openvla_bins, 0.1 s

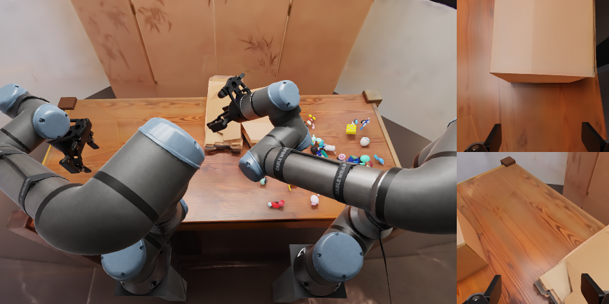R -41 -114 946, -60 9 79, 57 -65 51, 88. L -446 26 927, 26 52 82, -5 85 -52, 87. Camera 983, 0 -53 -85

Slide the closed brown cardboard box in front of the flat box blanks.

114 146 128 131 117 118 255 128 128 128 128 128 128 255
